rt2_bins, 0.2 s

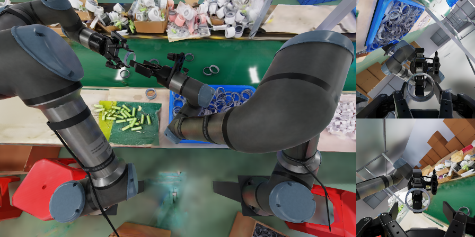R 492 170 280, 51 86 0, 61 -36 -70, 87. L 507 203 282, -50 -86 -1, 61 -36 71, 58. Camera 67 8 756, 37 0 -93, 0 -100 0

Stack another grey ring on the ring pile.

0 131 136 129 128 127 128 36 128 128 128 128 128 128 205
